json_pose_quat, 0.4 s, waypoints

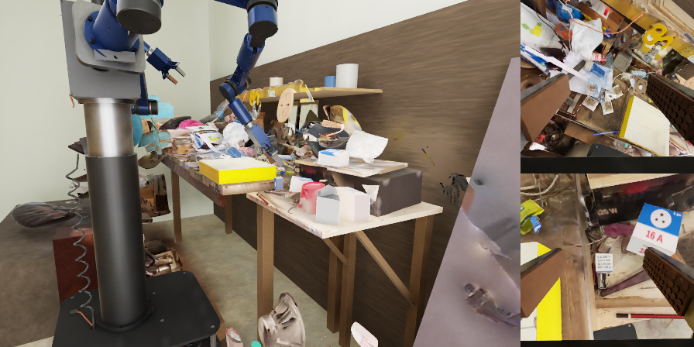R 516 -124 78, 58 -9 -81, -16 -99 0, 75. L 311 528 445, 77 1 -64, 32 -87 38, 75. Camera -75 -1147 261, 44 88 -18, 89 -45 0
{"right": {"position": [0.516, -0.124, 0.078], "rotation": [0.025, 0.948, -0.076, 0.308], "gripper": 0.075}, "left": {"position": [0.311, 0.528, 0.445], "rotation": [0.105, 0.875, 0.234, 0.411], "gripper": 0.075}}

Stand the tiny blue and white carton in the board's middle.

{"right": {"position": [0.516, -0.123, 0.070], "rotation": [0.027, 0.948, -0.081, 0.307], "gripper": 0.065}, "left": {"position": [0.311, 0.528, 0.444], "rotation": [0.105, 0.875, 0.235, 0.411]}}
